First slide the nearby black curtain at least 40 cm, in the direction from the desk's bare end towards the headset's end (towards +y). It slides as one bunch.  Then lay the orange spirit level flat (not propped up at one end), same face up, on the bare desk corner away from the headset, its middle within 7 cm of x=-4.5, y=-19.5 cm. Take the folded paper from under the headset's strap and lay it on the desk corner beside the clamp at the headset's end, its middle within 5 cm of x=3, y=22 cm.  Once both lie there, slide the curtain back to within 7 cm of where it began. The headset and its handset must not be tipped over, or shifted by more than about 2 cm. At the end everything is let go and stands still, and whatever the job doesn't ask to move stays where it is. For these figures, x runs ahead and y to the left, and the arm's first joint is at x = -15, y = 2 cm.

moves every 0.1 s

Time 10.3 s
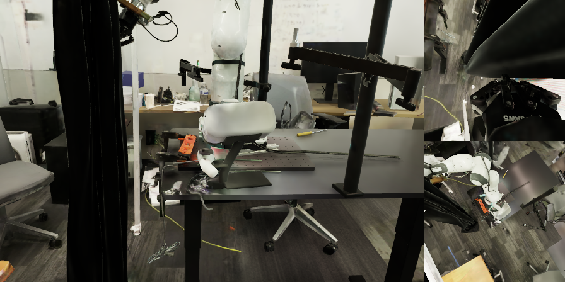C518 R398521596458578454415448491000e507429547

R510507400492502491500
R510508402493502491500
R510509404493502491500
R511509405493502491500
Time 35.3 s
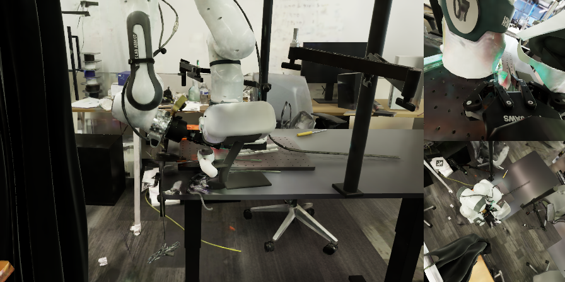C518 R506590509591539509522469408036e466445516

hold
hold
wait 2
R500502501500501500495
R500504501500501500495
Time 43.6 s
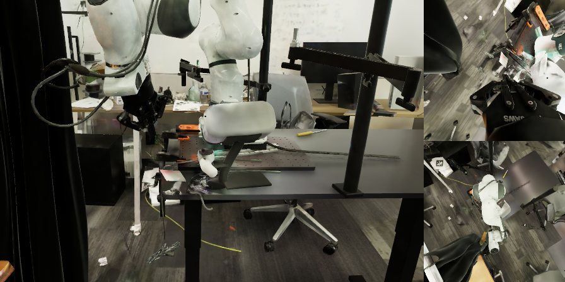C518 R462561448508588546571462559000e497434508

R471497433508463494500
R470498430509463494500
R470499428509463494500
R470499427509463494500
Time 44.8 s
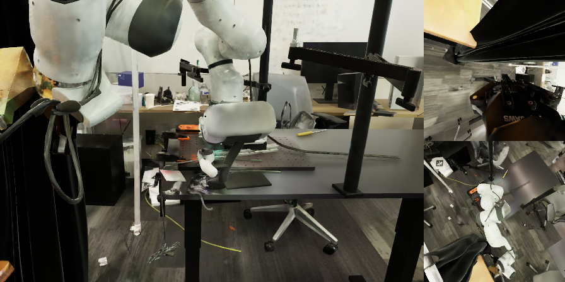C518 R430553400465578552487441579000e480464475

R433505474505484497500
R438504478504486498500
R443504479503487498500
R457505482502489499500
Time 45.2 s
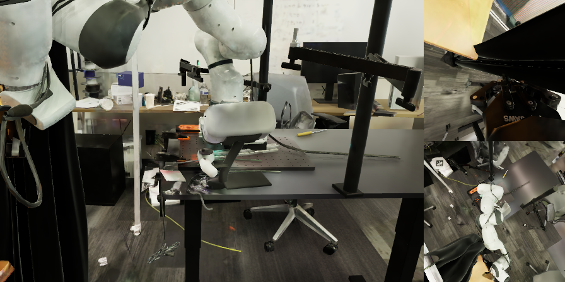C518 R411553397460576551476438575000e476473471

R469505483502491499500
R482505485501493499500
R490505486500495500500
R496504488500496500500
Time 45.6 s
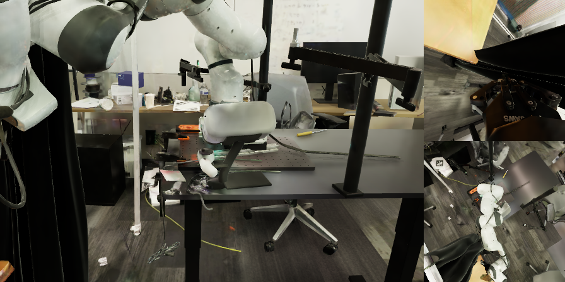C518 R405554396460577550473438574000e474477470

R498503489500496501500
R499503490501496501500
R499503490501496501500
R499503491501497501500
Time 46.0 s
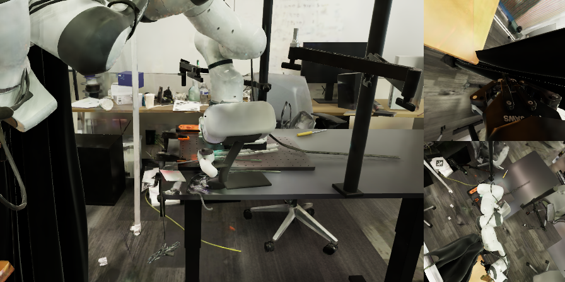C518 R405554394459577549472438573000e475478469

R499503494
R498502497
R498500500
R498499501
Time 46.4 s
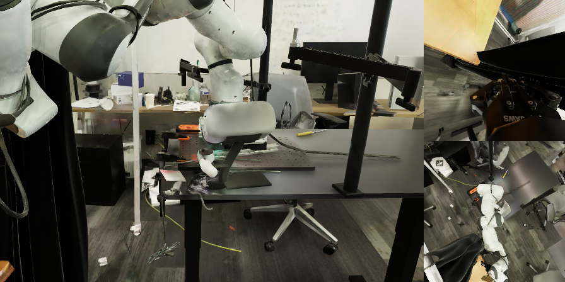C518 R405555393457576549471437572000e475480468

R499498501
hold
hold
R502500502
R502500502
R502500502
R502500501
R502501501
R501501501
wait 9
R500499505
R500499511
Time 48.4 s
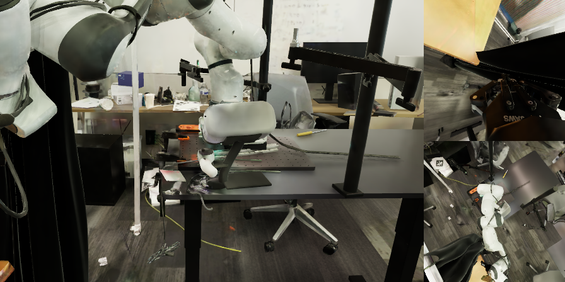C518 R405555393457576550471437572000e475479468

R499499525
R499498536
R499497545
R500496552
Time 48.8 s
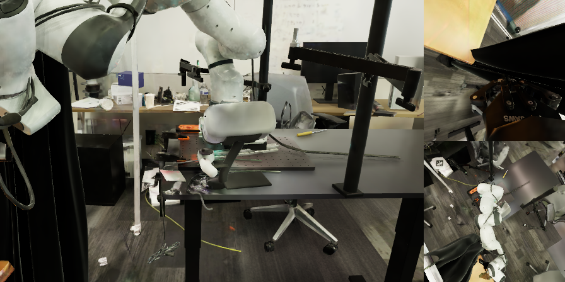C518 R403556402458575551471436571000e473472474

R503495561
R505496568498501501500
R507496577498503502500
R507496587499504502500
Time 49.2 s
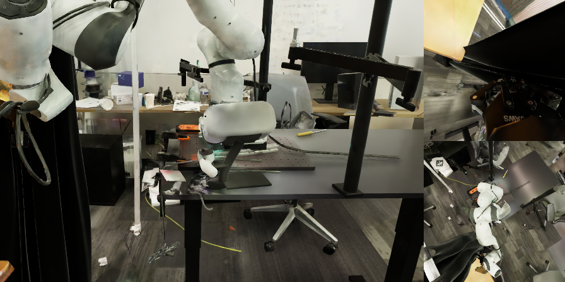C518 R402555419459575551472436572000e473458486

R507496593499505502500
R507496595499505503500
R507495594499505503500
R507495593499505503500
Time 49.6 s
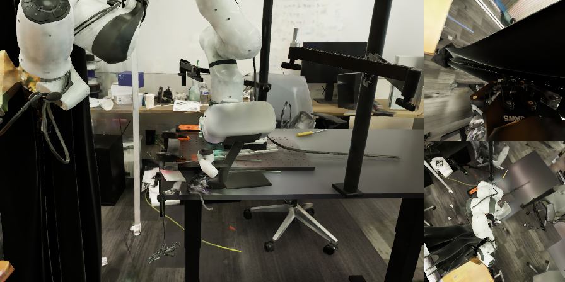C518 R402555444460574554476435572000e477445499

R507495592499505503500
R505494591498505503500
R504494590498505503500
R504494588498505503500
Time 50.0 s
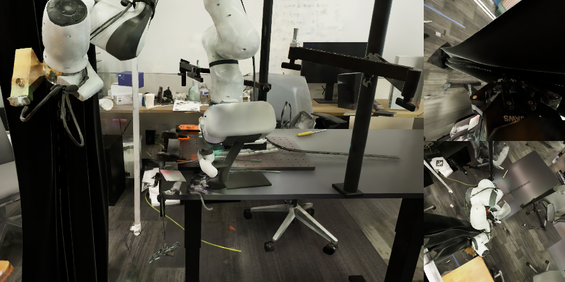C518 R403555469463574557482434573000e485437510

R505494588499504503500
R505494586499503504500
R504494585499503503500
R504494585499503503500
